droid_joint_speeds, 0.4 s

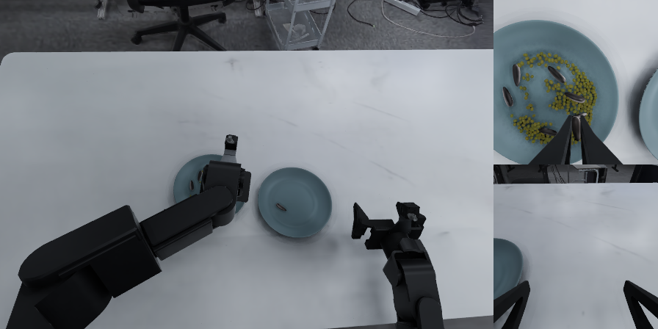R joints 7 12 -8 -105 -14 3 32, 425 -303 72, 92 -3 -38, -3 -100 0, 99. L joints 52 -15 -75 82 56 52 -73, 496 40 50, 25 -5 -97, -18 -98 0, 9. Camera 203 55 755, 45 -8 -89, -7 -100 6

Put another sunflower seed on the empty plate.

[0.00, 0.00, 0.00, 0.00, 0.00, 0.00, 0.00, 0.01, 0.18, 0.40, -0.21, -0.43, 0.17, -0.75, 0.11, 0.93]
